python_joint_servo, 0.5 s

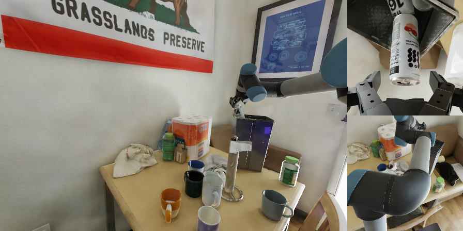R joints -212 -71 82 -144 -107 -193, 674 -351 434, 40 -60 -70, 53 77 -36, 69. Camera 196 585 540, 76 -61 -20, -62 -78 4
arm.servo_j([-3.703, -1.239, 1.424, -2.509, -1.871, -3.362])
arm.gripper.move(0.069)

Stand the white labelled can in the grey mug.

arm.servo_j([-3.720, -1.185, 1.405, -2.544, -1.855, -3.370])
arm.gripper.move(0.070)
